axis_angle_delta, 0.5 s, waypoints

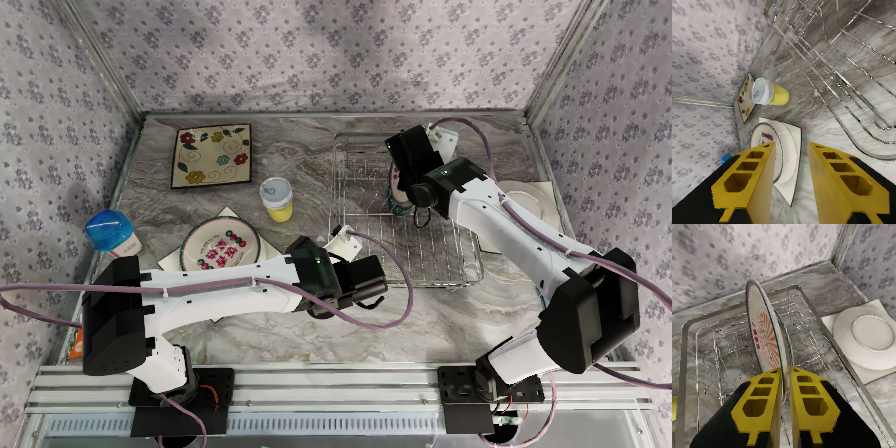R 377 -187 203, 68 -23 -69, -36 -93 -4, 5. L 219 54 168, 74 19 -64, -40 -64 -66, 29. Camera -111 -4 852, 50 0 -87, -1 -100 -1

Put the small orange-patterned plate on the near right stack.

right position: 0.3 -1.2 9.0; rotation: 0.76 -0.64 -0.10 8.5; gripper: 0.0
left position: 2.4 -8.8 1.3; rotation: -0.99 -0.07 -0.12 15.5; gripper: 3.0
